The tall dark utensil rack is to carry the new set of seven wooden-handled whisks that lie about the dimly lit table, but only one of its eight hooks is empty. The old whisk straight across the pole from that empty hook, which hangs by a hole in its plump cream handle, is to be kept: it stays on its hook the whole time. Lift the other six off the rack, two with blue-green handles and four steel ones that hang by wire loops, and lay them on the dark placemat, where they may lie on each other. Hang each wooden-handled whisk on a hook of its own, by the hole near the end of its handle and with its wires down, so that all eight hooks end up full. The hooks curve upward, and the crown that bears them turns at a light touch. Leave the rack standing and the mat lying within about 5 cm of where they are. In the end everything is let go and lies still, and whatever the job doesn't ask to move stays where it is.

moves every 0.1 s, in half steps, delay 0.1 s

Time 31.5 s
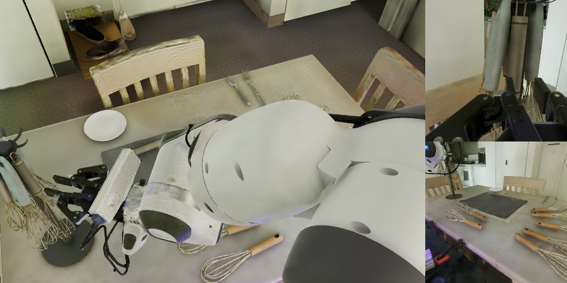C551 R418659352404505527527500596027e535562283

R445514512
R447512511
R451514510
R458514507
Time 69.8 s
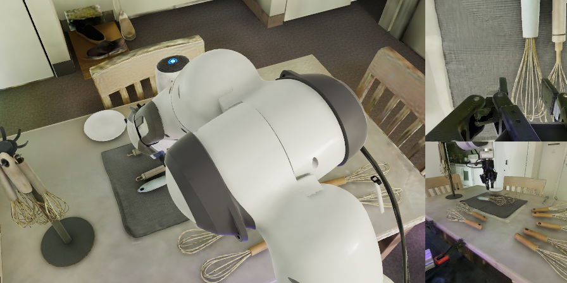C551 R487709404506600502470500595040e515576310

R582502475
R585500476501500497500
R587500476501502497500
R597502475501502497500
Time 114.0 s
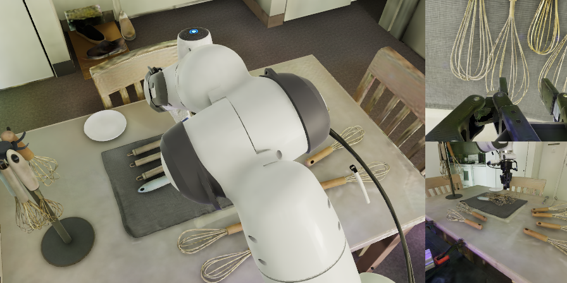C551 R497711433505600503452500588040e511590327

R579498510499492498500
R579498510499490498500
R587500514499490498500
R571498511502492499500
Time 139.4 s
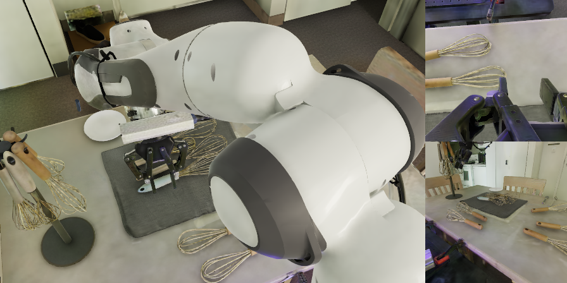C551 R476677360518587454406502466040e526568301

R578528508520444504500
R578526506521444506500
R577526504519444506500
R577526504517444507500
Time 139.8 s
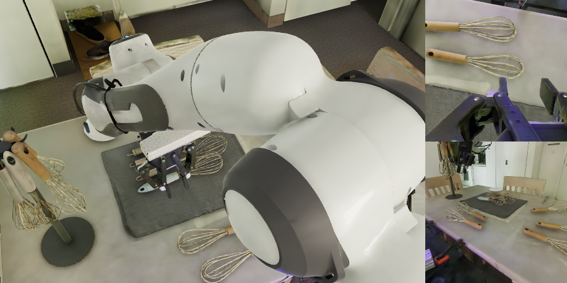C551 R483682362524592468419501442040e529566296

R577526504516444510500
R575528505516446510500
R576528507514446510500
R578528508514446512500
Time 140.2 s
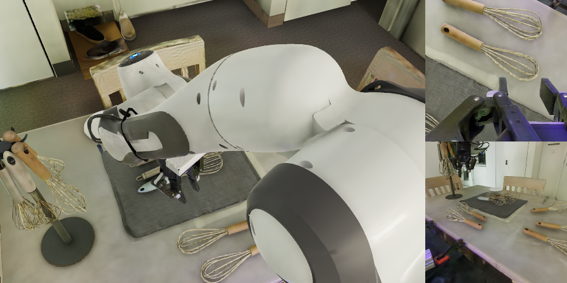C551 R489687363524595481438500422040e534564291

R579528510513446513500
R581526509511446513500
R578526508511446513500
R576526507509444514500
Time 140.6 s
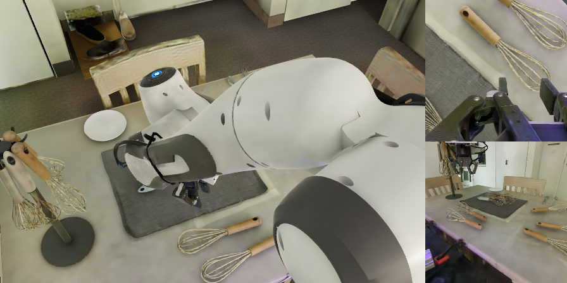C551 R496693364520598492461500408040e539562286

R574526507507444515500
R573526505507444515500
R571528506505446515500
R571528506503446516500
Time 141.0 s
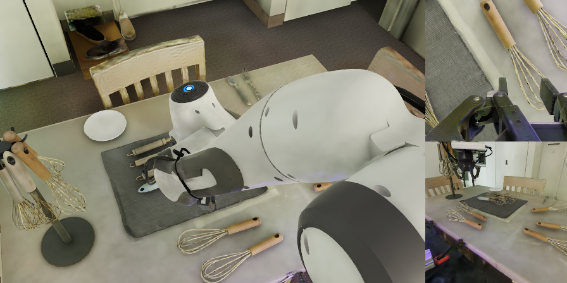C551 R504698365511599498488500401040e543562284

R569530505501444516500
R565530506501446516500
R560532504497446518500
R556534503497446516500
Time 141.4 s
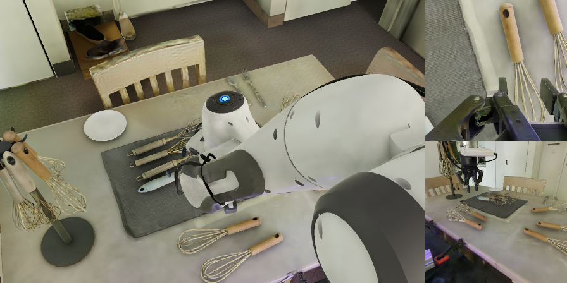C551 R512703366503600501517500401040e546562284

R547538503497460511500
R539540504498474507500
R531540505499486503500
R525538505498490501500
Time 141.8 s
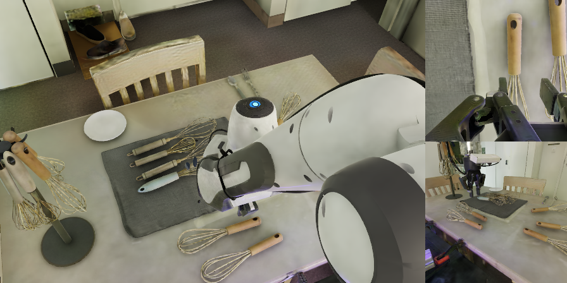C551 R518707366497600500533501406040e547562285

R523534505498494501500
R521530506
R523528505
R523526505499496498500
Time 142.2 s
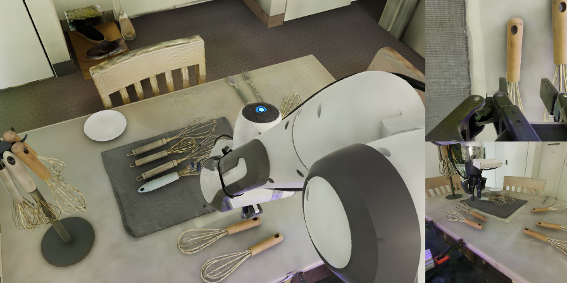C551 R519710366496600499535501406040e545562288

R523526505
R518522505
R516516503
R513512502
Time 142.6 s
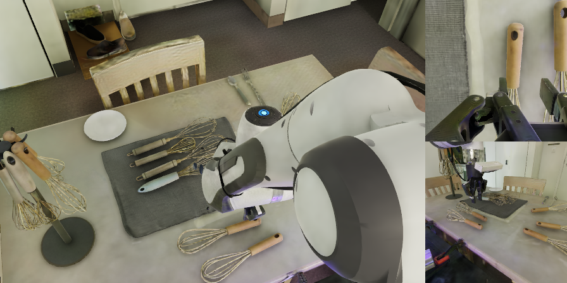C551 R521712367497600499536501407040e544563290

R511508503
R511508503
R511508503
R509508503
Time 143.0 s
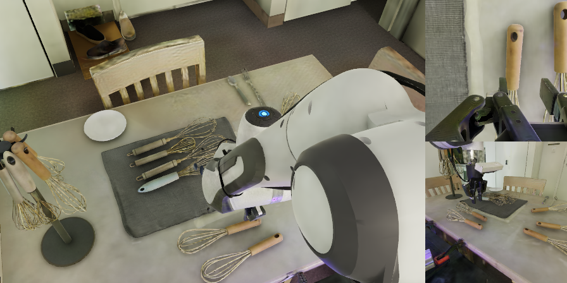C551 R521713367497600499537501407040e543563291

R507506502
R503502501
hold
hold
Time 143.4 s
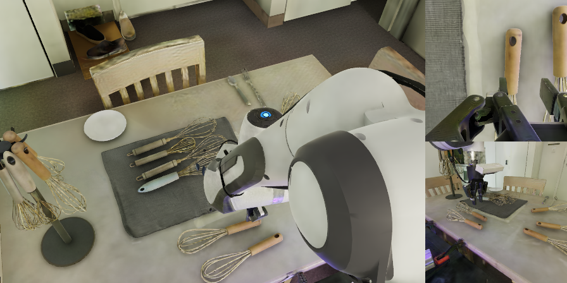C551 R522714367497600499537500407040e543563292

hold
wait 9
R491528499497500505500
R484558497496502508500
R484564497496500508500
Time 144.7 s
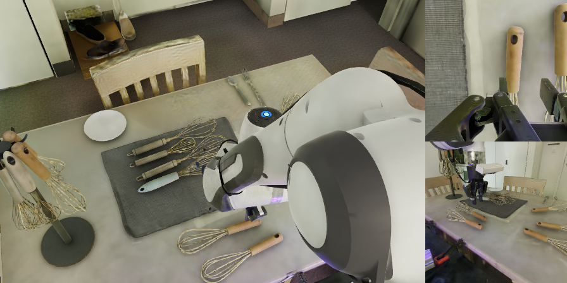C551 R520715367493600498536501407040e541564294

R491578499
R492576502498498501500
R493570504
R493562504
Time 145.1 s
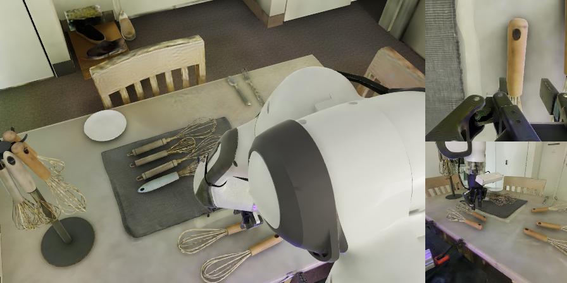C551 R519724365491600497535501406040e533567301

R498548507
R500540506
R502534506
R501530504
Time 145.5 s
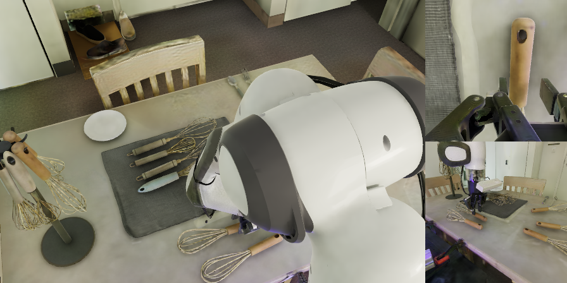C551 R518730366491600497536500407040e528570307

R501528502
R499528503
R499528503
R499524503
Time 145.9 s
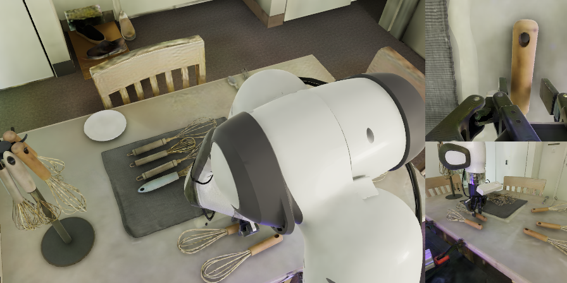C551 R518733366491600497536500407040e526571309

R499518503
R499512503
R499508503
R501506502
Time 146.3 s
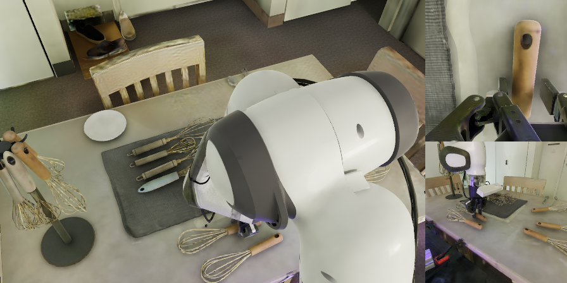C551 R518734366492600497536500407040e525573311

R501506502
R501506502
R501506502
hold
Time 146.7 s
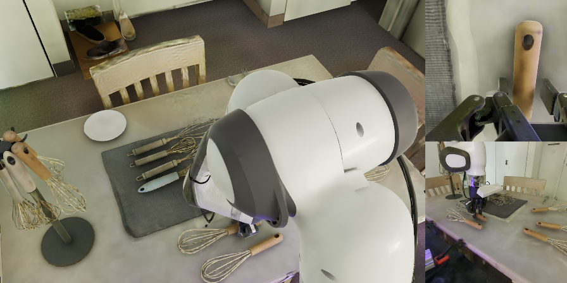C551 R518735366491600497536500407040e525573312

hold
hold
hold
hold
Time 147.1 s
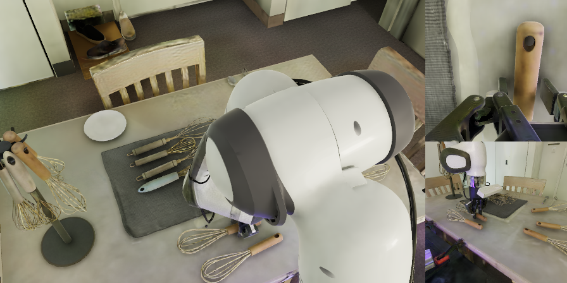C551 R518736366492600497536500407040e525573312

R500498500498500501460
R500498500498500501460
R499498498498500501463
R501498497498500501472
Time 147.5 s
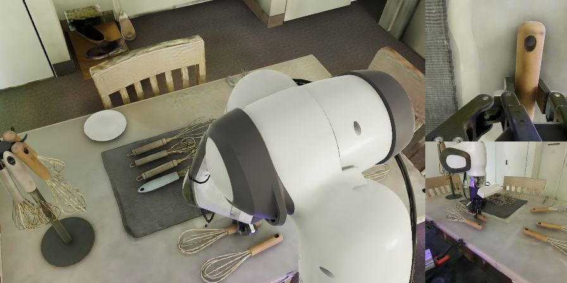C551 R518735366492600497536500407023e525573312

R501498497498500501476
R501498497498500501476
R501498497498500501476
hold
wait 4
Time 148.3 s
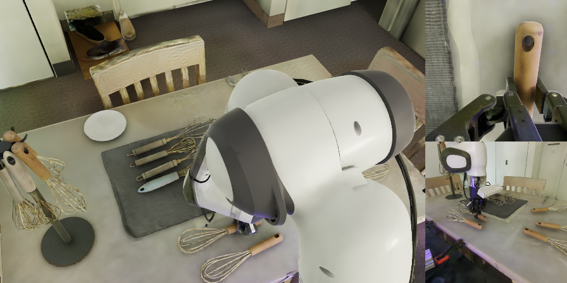C551 R518735366491600497536500407023e525573312

hold
hold
hold
hold
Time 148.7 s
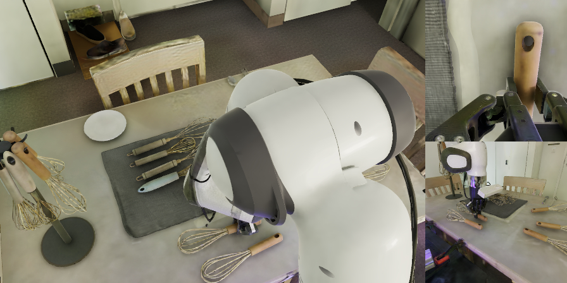C551 R518735366491600496536499407023e526572310

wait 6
R497458499502506499490
R496416499503510497490
R487396500506524492490
R477390493507538489490
R465398488509548489490
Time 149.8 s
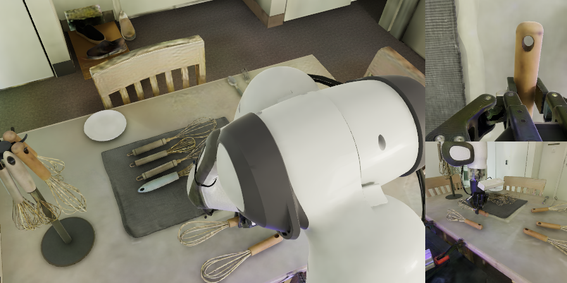C551 R519725368497600498529499404023e531568304

R462408487508554487490
R458414493508556485490
R456418500507556483490
R452422507505556484490
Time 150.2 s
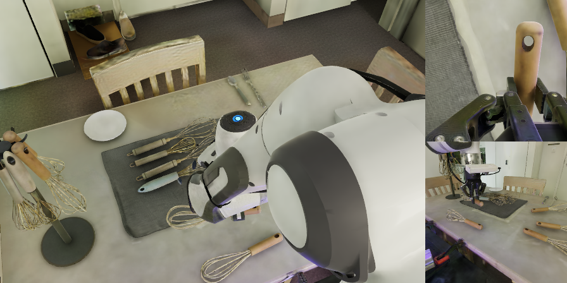C551 R514713366506600500503500400023e540564293

R444426516505554482490
R439430520502554480490
R433436522501552479490
R430440523499552477490
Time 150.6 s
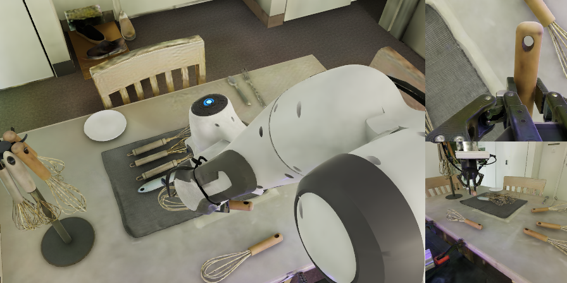C551 R507702366515599497475501403023e542562288

R428444524497552478490
R424450525495552478490
R420456524493554479490
R414462522489554480490
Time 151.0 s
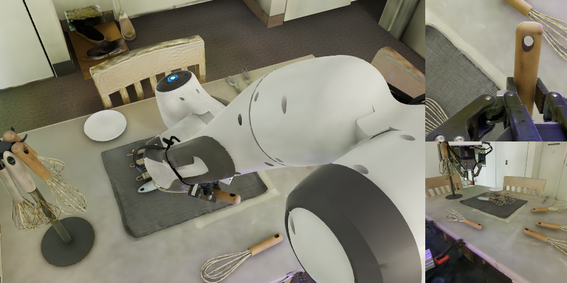C551 R500692368524597491451504413023e539563289

R410464521487554481490
R408466522486552482490
R406466522486552483490
R404468521484552484490
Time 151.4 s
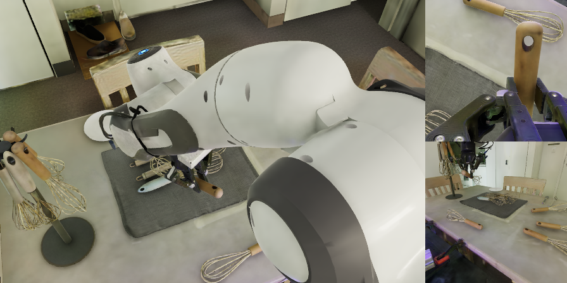C551 R492684369529593479430505429023e531565294

R404468521482552485490
R401466520481552487490
R400466522481552487490
R400466522480552490490
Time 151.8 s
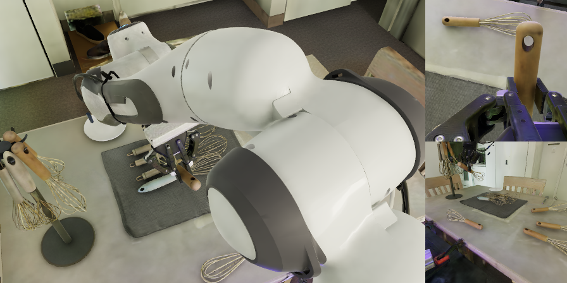C551 R482676369528589464414507450023e523569301

R402468523478552490490
R405468525477552493490
R406468527477552495490
R404468527478552497490
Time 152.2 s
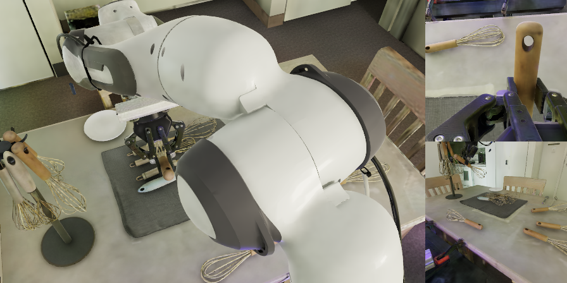C551 R472668370521584449404508474023e516574308

R404468527478552497490
R403466525477552499490
R403466525475552500490
R405466525475552502490
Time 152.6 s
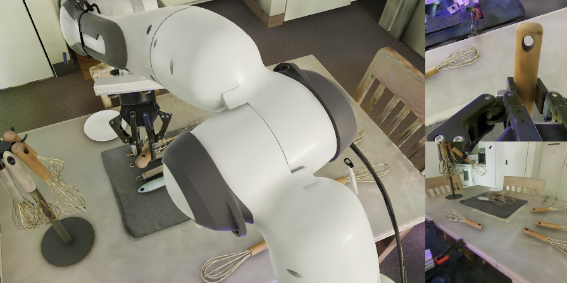C551 R462661372507578437400509500023e513579314

R405466525476552504490
R407466524477552506490
R406464522477552506490
R407464518477552507490
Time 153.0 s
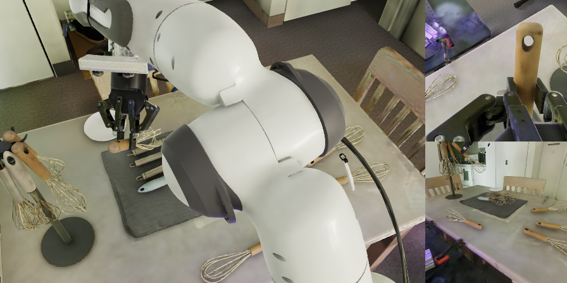C551 R451654373489571430404510526023e512583319

R406464516475552508490
R404466510476552510490
R404468508478554511490
R403472505482556514490
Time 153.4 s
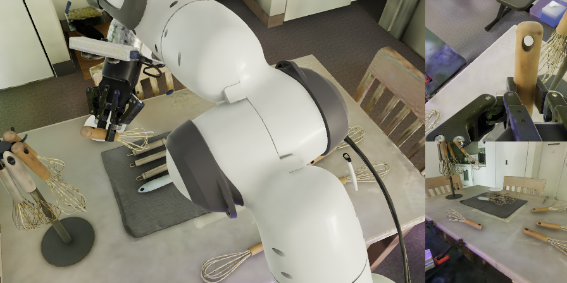C551 R441646374470562428413512547023e514582319

R406476497482554516490
R426484493485544513490
R436490483490532509490
R441496479494524508490
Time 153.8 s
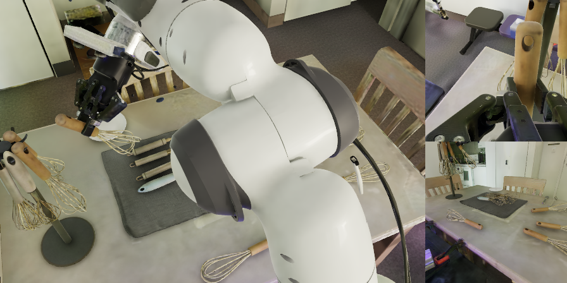C551 R432643374453556432423513563023e515580317

R441500479496518508490
R444502483496516508490
R448502488496514508490
R453504490496514508490
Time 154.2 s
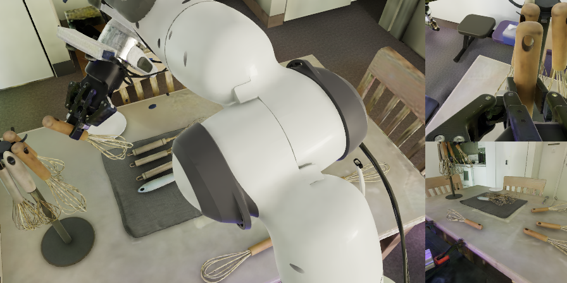C551 R427642371450555433426513566023e516578314

R454504494498514507490
R456504493498512507490
R456502493498512507490
R458502495498512507490
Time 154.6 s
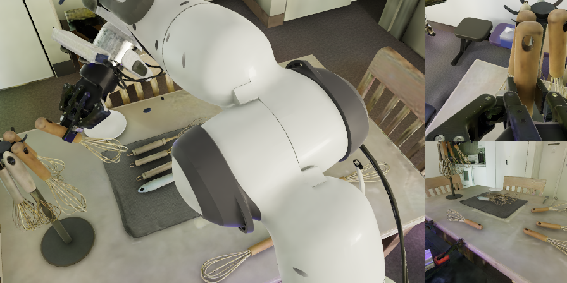C551 R424642369448554434427513567023e516577313

R464502499498512507490
R469504502497510505490
R472504503497510505490
R472504503497510505490
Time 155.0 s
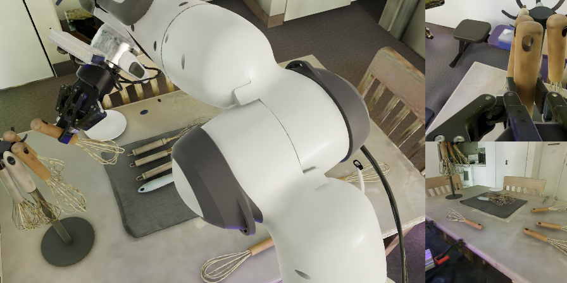C551 R423642369448554434428513568023e516577312

R472504503498508507490
R478506503499506504490
R486504502
R494502502
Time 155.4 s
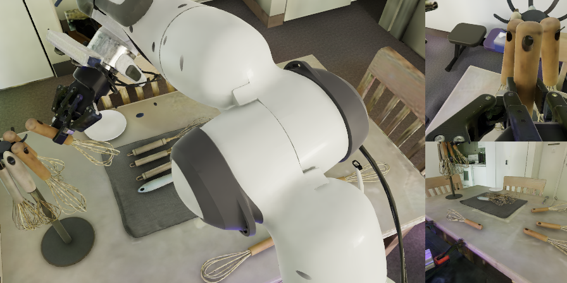C551 R420642369445552435430512570023e516577312

hold
hold
hold
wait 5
R499502498
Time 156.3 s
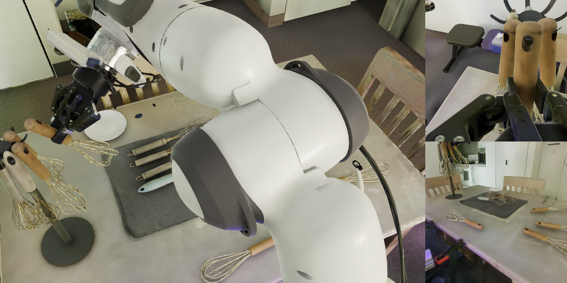C551 R420642369444552436430512570023e516577312

R497502499
R495504497
R492506496
R492508496
R491508497
R491510497
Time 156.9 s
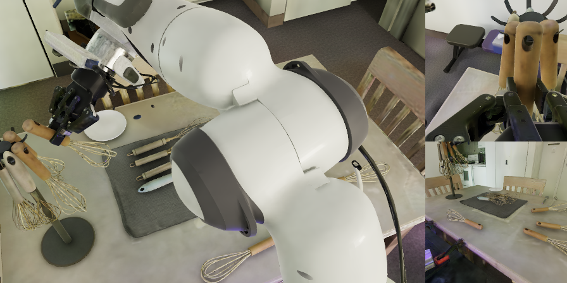C551 R419642368444552435430512570023e515577312

R488512496
R485514494
R485516492
R482518491
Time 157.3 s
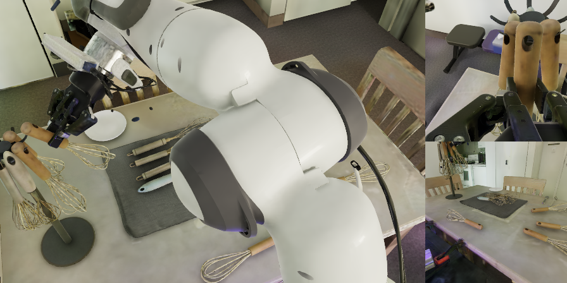C551 R418644367444552435430512570023e515577312

R480518492
R483514493
R484514495
R484512497
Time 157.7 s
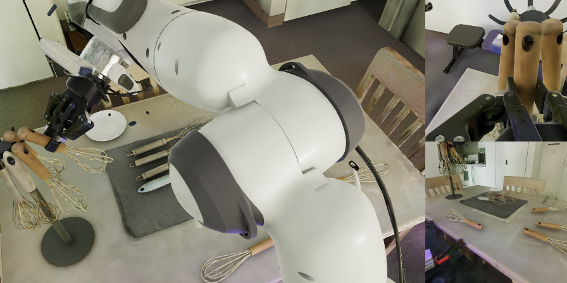C551 R416645366444552435430512570023e515577312

R484514495498502507490
R481514494494500513490
R484514497493500511490
R487516498494498515490
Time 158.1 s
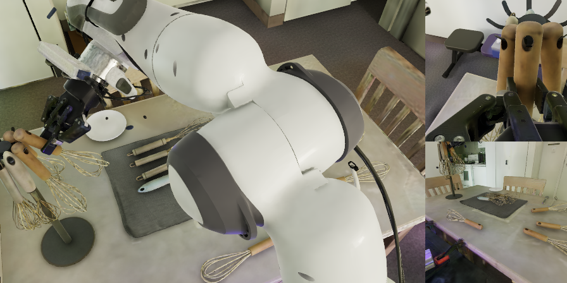C551 R415646364442548435430512571023e514577312

R487514500491498518490
R492512501494498515490
R496510501496496512490
R499508503498496507490
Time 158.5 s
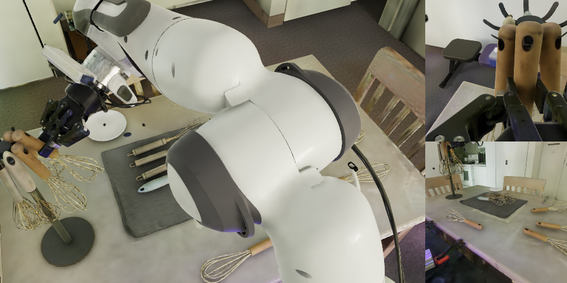C551 R413647364439543434431511571023e514577312

R498504501500494506490
R498504501500494506490
R498504501499494504490
R501504502499494504490
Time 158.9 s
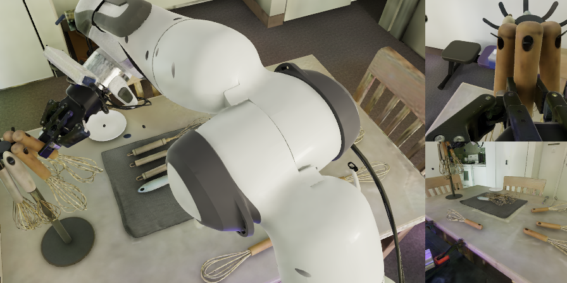C551 R413647364438542434430510571023e514578313

R501502502
R499500504
R497498505
R497498505
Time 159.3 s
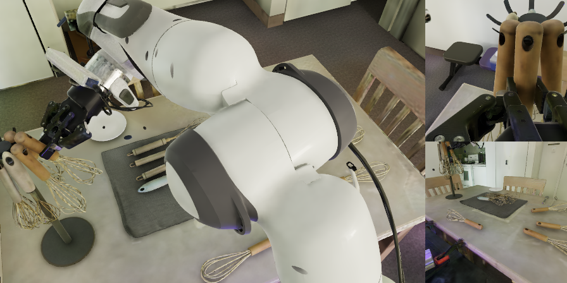C551 R413647364439541432429509570023e514579314

hold
hold
hold
hold
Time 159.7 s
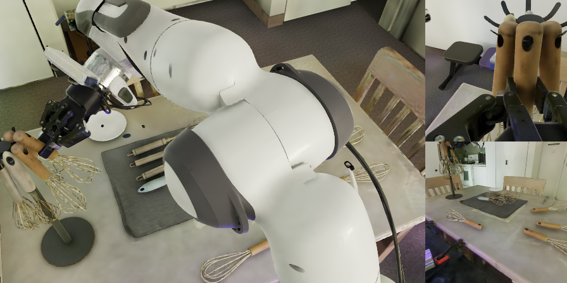C551 R413647364439541432428509569023e513579314

hold
hold
R506500498499508498490
R508500498499514498490
R510500491499526498490
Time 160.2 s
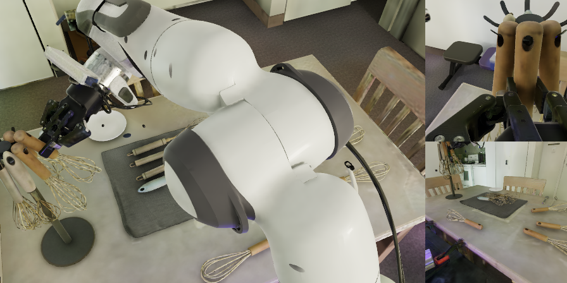C551 R413647365439541432429509570023e514578313

R510500484499536498490
R510498473501544497490
R514498466501548496490
R519498460501550496490
